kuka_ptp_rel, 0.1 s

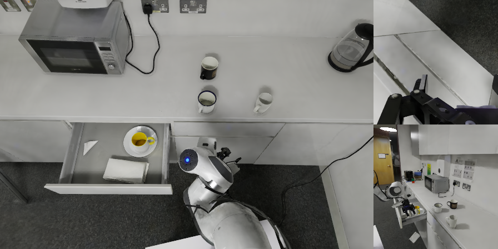R joints -9 -18 5 -156 -44 143 8, 422 -98 74, 17 -46 -87, -35 80 -49, 87. Camera 134 113 1073, 44 -10 -89, -21 -98 0

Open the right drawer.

PTP_REL {A1 -0.81, A2 3.03, A3 1.45, A4 1.53, A5 -8.81, A6 1.39, A7 6.09}
